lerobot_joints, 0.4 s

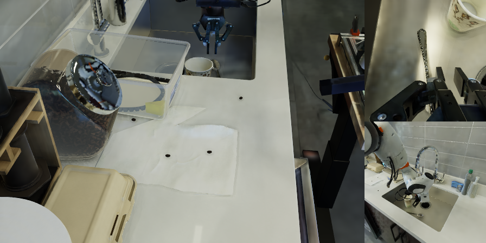R joints -19 28 10 -124 26 144 50, 534 -37 98, -3 35 -94, 99 10 1, 22. Camera 492 1124 767, 9 -76 -64, -99 -11 -1
{"j1.pos": -19.4, "j2.pos": 27.7, "j3.pos": 9.5, "j4.pos": -124.1, "j5.pos": 26.3, "j6.pos": 143.9, "j7.pos": 50.0, "grip.pos": 25}

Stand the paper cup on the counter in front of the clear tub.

{"j1.pos": -27.1, "j2.pos": 25.3, "j3.pos": 14.5, "j4.pos": -123.1, "j5.pos": 42.8, "j6.pos": 134.1, "j7.pos": 47.1, "grip.pos": 29}
